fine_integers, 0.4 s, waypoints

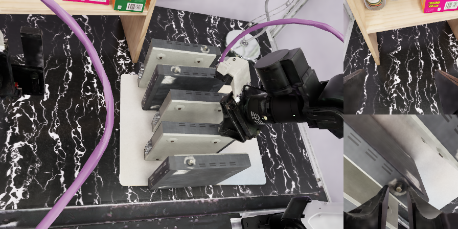R 218 -111 206, 36 31 -88, 67 -75 1, 23. L 287 311 343, 98 -3 -18, -4 -100 -4, 87. Camera 5 202 697, 42 -33 -85, -14 -94 29
21835,-11136,20600,-27031,-10331,-6810,2259,28699,31103,34294,-24027,853,-20105,8720

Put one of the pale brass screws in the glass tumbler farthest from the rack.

21732,-11401,20161,-27257,-10297,-6555,0,28329,29691,33658,-24600,2316,-19302,7782
